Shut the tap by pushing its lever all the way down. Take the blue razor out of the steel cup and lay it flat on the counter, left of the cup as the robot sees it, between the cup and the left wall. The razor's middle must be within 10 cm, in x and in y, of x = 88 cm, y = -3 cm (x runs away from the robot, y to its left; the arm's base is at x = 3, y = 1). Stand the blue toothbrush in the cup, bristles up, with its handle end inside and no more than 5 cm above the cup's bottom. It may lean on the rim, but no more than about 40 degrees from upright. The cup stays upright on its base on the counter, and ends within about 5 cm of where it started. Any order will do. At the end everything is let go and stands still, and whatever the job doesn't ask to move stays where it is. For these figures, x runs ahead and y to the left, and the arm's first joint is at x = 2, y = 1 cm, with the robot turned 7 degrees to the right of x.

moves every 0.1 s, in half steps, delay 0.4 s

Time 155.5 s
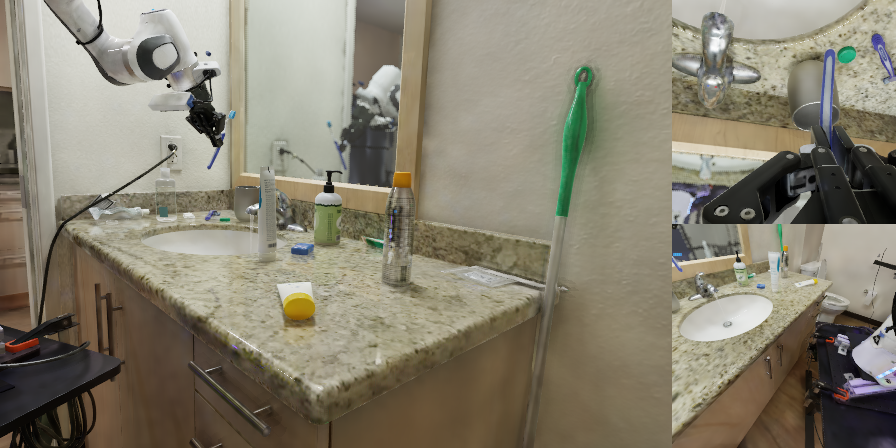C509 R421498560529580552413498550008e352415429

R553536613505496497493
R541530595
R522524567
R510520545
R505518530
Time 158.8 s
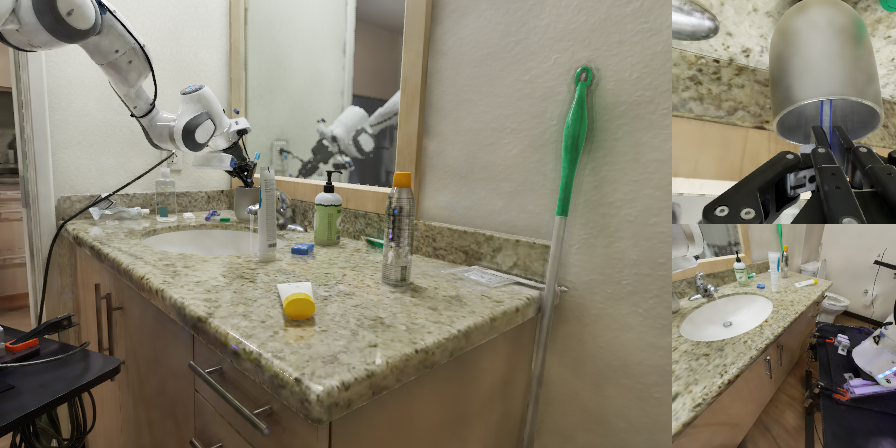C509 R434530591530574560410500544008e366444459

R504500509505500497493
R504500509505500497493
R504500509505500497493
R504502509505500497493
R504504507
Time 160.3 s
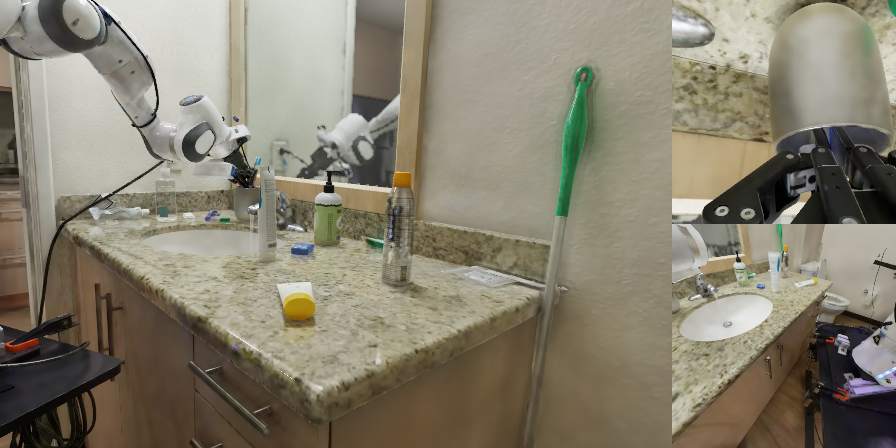C509 R435532592531572562410500544008e367447461

R500500498500500500519
R500500498500500500510
hold
hold
R492480483
R485462471
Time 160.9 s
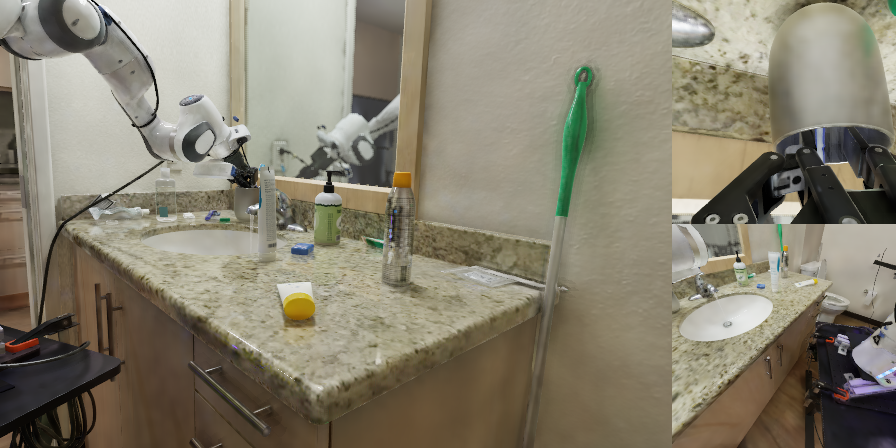C509 R435533592531572562410500544028e367447461

R477442454
R469428439
R462414425
R455406414
R452410410
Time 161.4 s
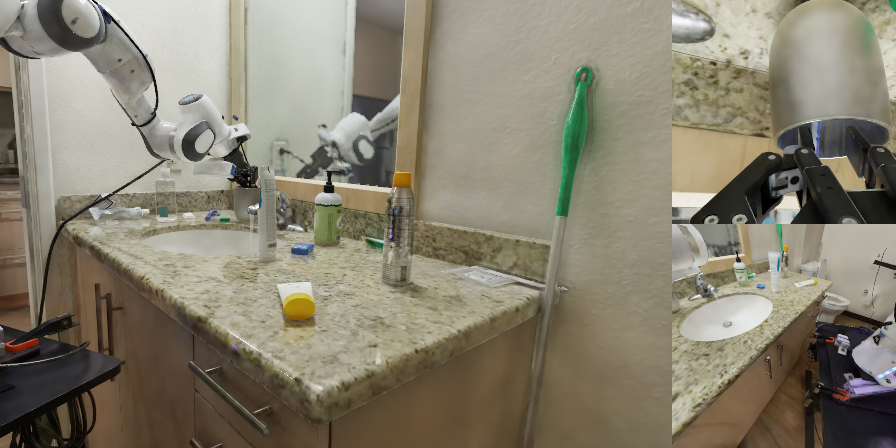C509 R435530592532571563410500544027e366444459

R452416410495500503500
R457436420495500503500
R465452428493500504500
R475476444493502504500
R482492457493502504500
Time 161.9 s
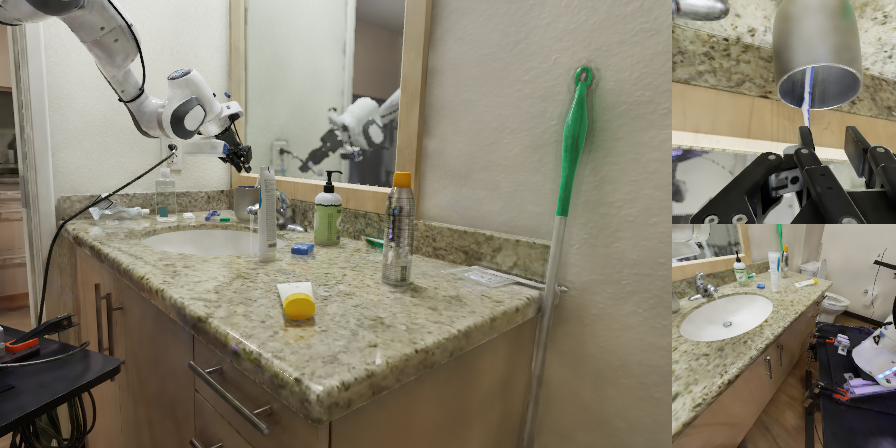C509 R430511582532570564410500544027e362431450

R486502466493502504500
R490506474493502504500
R493504477493502504500
R493500479495502503500
R492498481495502503500
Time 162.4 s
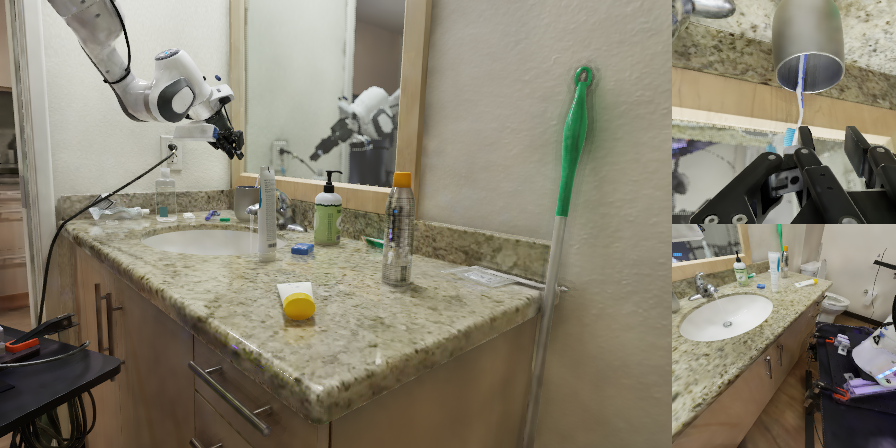C509 R427507577532570564410500544027e358424443

R493496487
R494498491
hold
hold
R503504503
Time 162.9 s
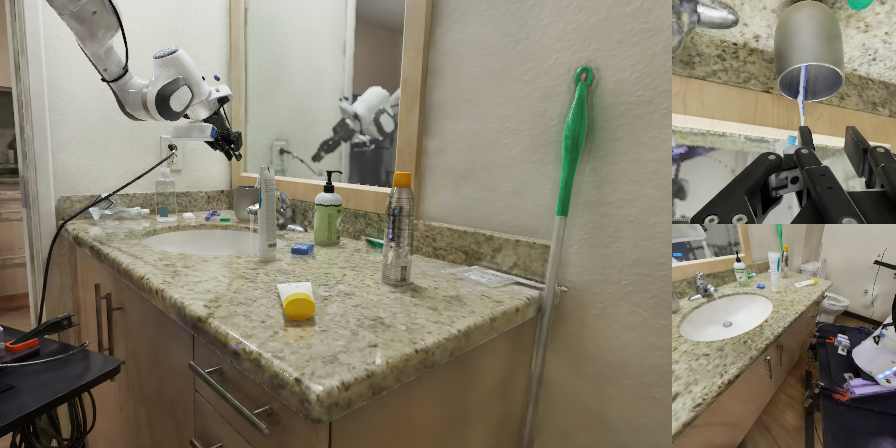C509 R426507575531572562410501544027e358423442

R503502503
R503500505
R503500505
R503500505
R503500505
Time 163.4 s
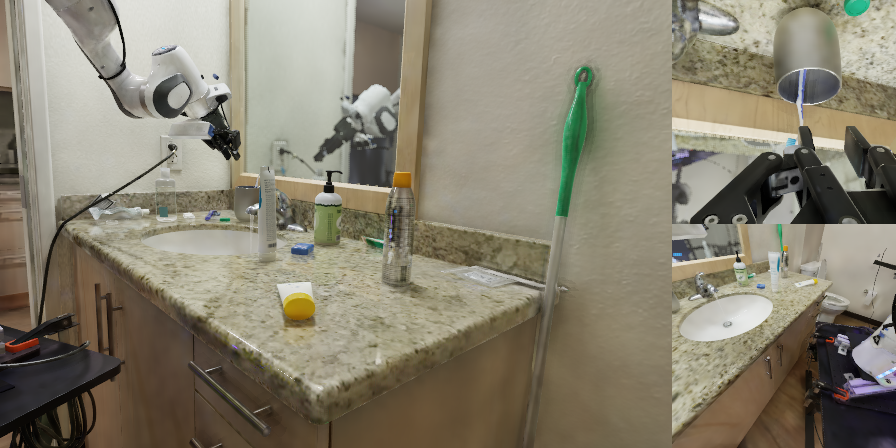C509 R426507574531572562411500545027e357422442

R503500505
R503500505
R503500505
R503500505
R503502505
R503502503
R503502503
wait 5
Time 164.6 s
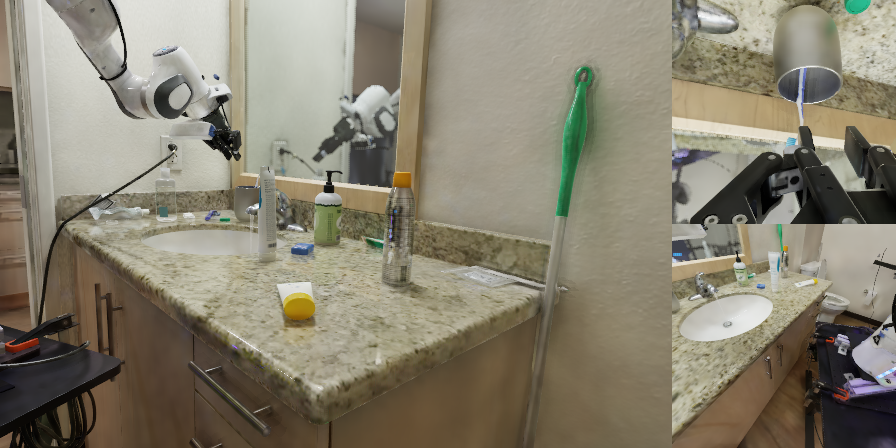C509 R426507575531572562411500545027e357423442

done
